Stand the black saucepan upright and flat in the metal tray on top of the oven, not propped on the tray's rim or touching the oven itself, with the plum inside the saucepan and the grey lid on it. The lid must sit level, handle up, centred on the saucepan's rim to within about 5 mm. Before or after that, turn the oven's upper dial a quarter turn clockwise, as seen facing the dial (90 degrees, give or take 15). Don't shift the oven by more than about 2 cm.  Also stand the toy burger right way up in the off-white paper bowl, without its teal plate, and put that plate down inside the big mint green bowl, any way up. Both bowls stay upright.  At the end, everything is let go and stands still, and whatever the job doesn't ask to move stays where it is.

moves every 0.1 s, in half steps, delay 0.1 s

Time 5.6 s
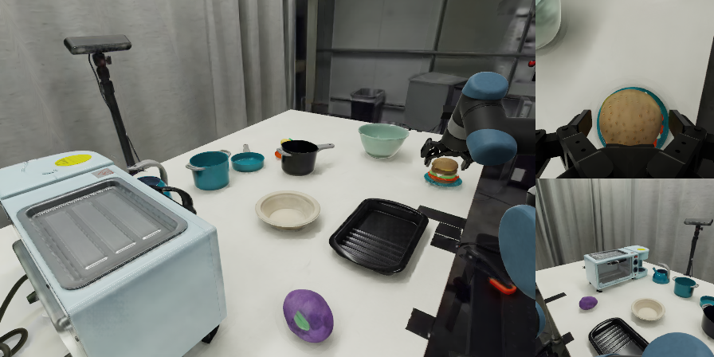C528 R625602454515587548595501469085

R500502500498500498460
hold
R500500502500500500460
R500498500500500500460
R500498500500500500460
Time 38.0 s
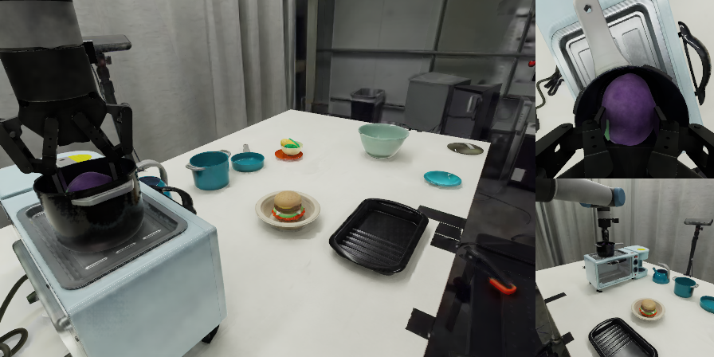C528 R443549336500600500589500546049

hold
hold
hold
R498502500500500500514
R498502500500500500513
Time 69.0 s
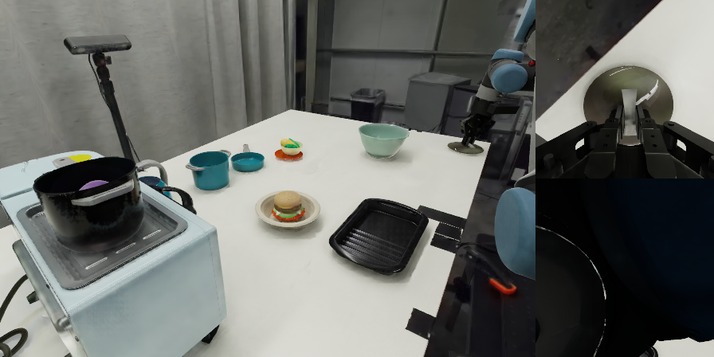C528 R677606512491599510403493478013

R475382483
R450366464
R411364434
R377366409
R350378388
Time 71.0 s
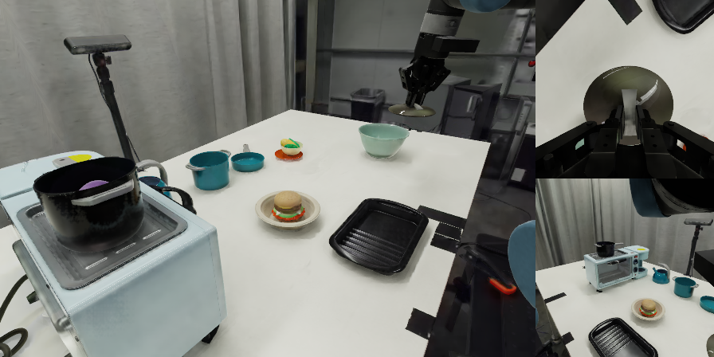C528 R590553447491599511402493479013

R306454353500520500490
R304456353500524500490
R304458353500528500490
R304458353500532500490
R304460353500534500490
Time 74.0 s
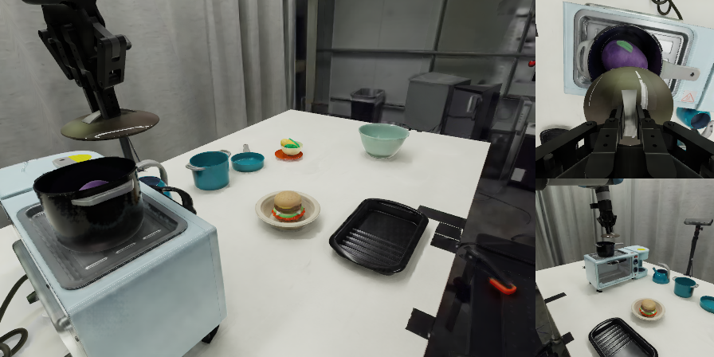C528 R449527346501599514416493554013

hold
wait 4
R495504493
R491508484
R479518461
R468526443
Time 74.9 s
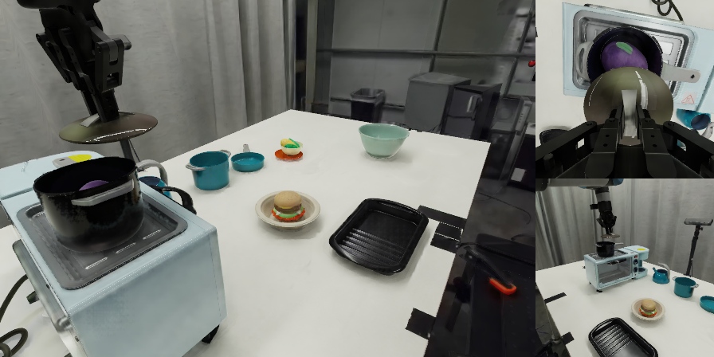C528 R448528345501599514416493554013

R465536438
R466542441
R476548457
R483550472
R491546484
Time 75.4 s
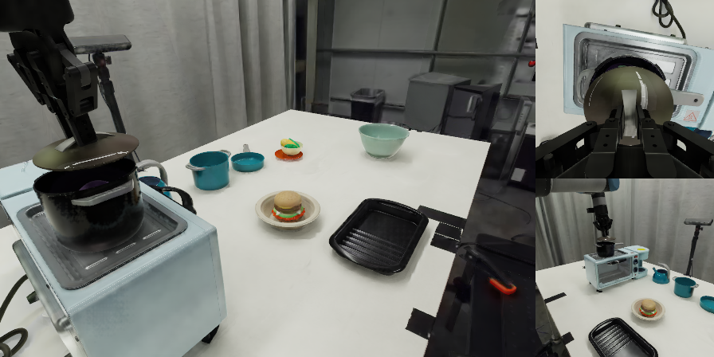C528 R444533337501599514416493554013

R495540493
R499530496
R500520498
R500512498
R500508498
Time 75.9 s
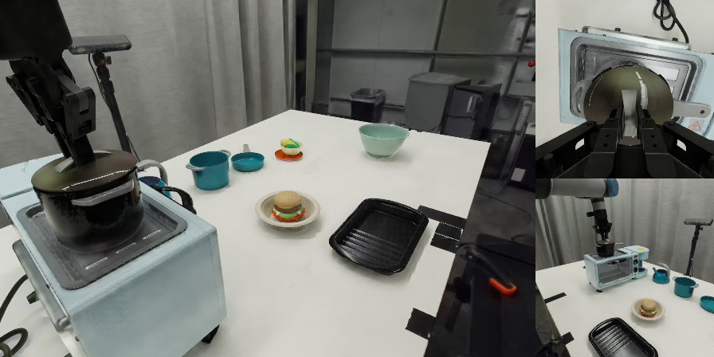C528 R443538336500599514416493554013

R500504498
hold
hold
R500502500500500498536
R500500500500500498536
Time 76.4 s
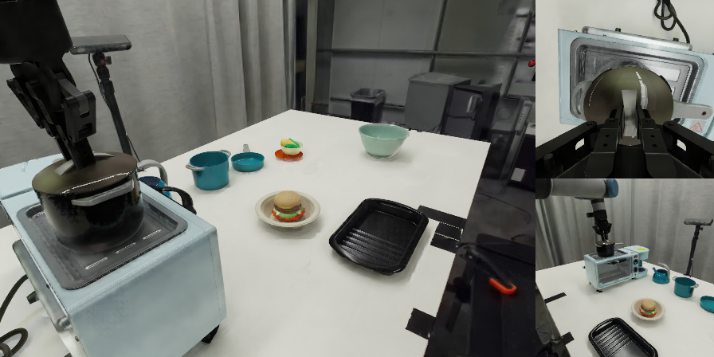C528 R443538335501599514416493554013

R500500500500500498536
R500498500500500500536
R500498502500500500526
R500496502500500500511
hold
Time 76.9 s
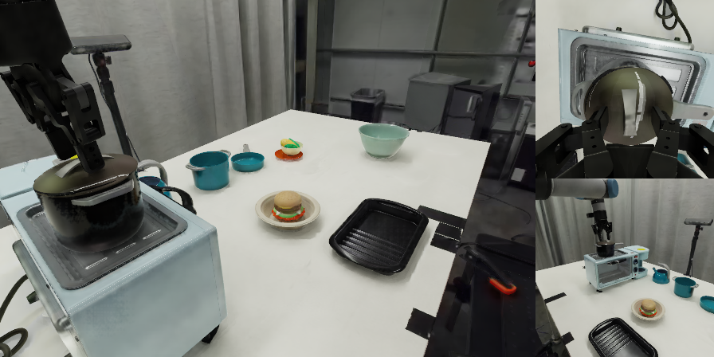C528 R443539335502599514416494554049

hold
hold
hold
hold
hold
R500490500500500500535
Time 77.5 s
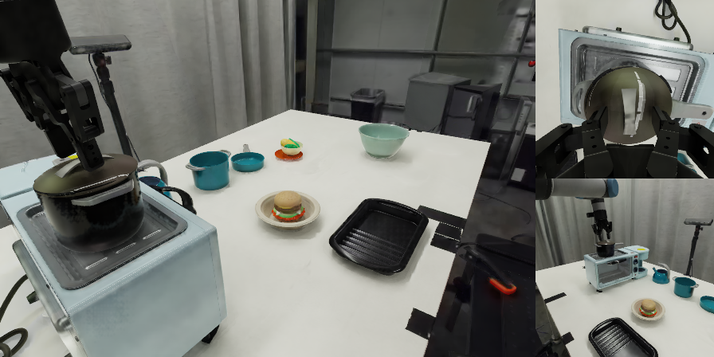C528 R443538335502599514416493554050

R500480500500500500535
R508450500500500500535
R514422499500500500535
R531402498500500500521
R546388494500500502506
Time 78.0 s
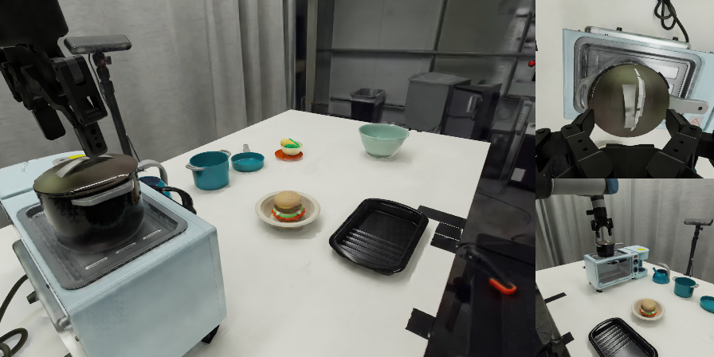C528 R443534336502599514416494554082

R546398494
R544412494
R531438496
R521458498
R513474498
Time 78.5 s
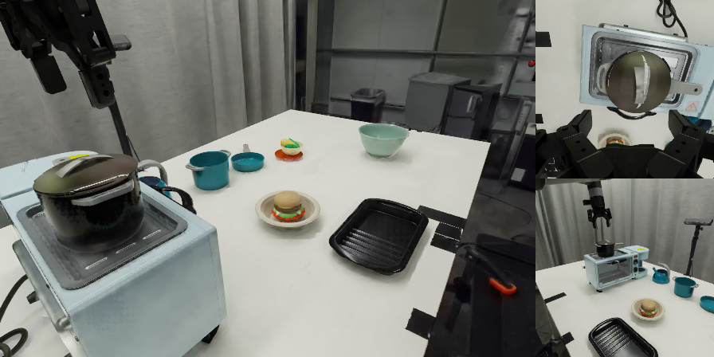C528 R449521335502599514416494554085

R506482499
R504488499
R502494498
hold
hold
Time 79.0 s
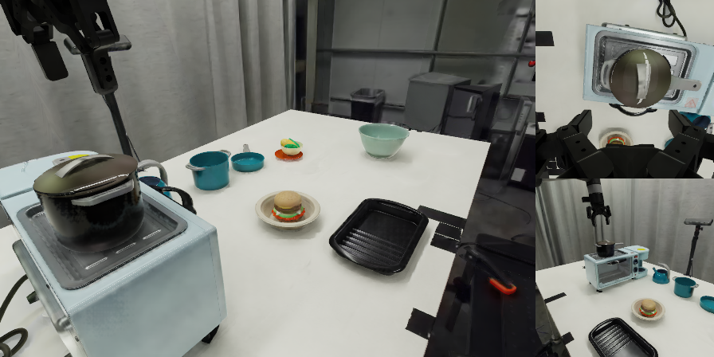C528 R450518335501599514416493554085

R498504500
R498506500
R498506500
R498506500
R498506500
R498504500
R498504500
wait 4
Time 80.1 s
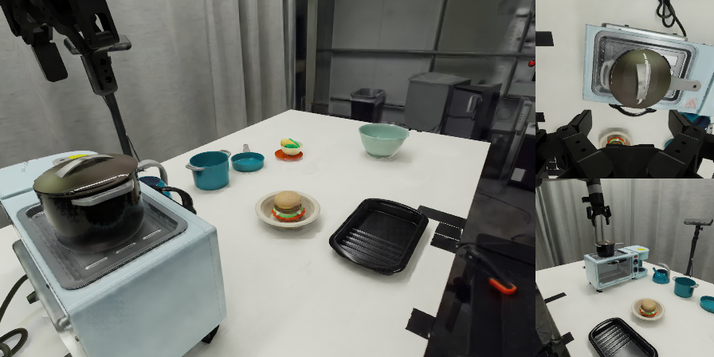C528 R450518335501599514416493554085

hold
hold
hold
hold
hold
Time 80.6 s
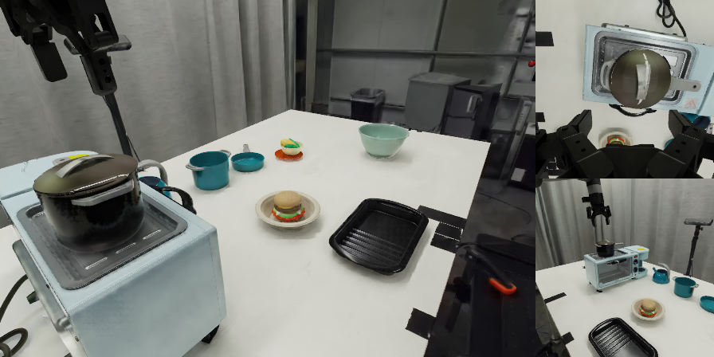C528 R450518335501599514416493554085

hold
hold
hold
hold
hold
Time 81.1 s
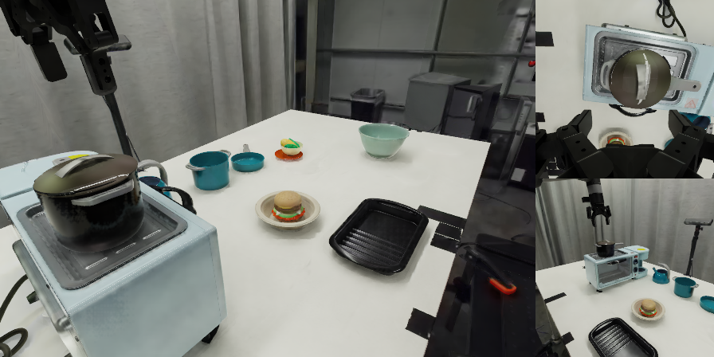C528 R450518335501599514416493554085

hold
hold
hold
hold
hold
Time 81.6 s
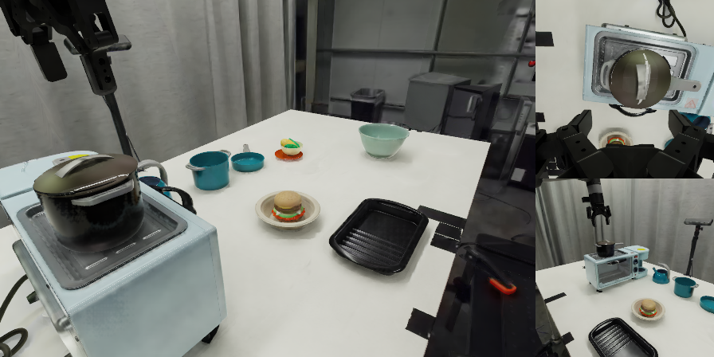C528 R450518335501599514416493554085

done
